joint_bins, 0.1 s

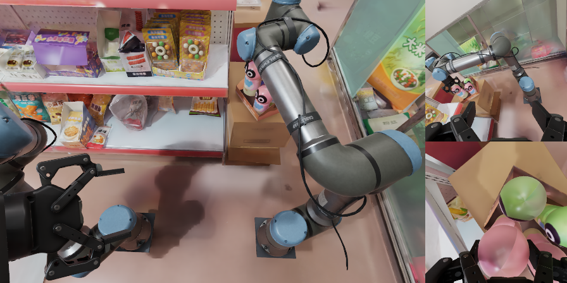R joints -66 -95 -73 -94 96 56, 551 -180 589, 9 12 -99, -52 -84 -15, 73. L joints -222 -57 -76 -108 145 -25, -72 97 889, 40 -77 -50, -88 -18 -44, 88. Camera -169 -32 1239, 51 1 -86, 4 -100 1

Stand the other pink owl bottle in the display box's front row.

129 127 126 131 128 129 95 128 128 128 128 128 128 255
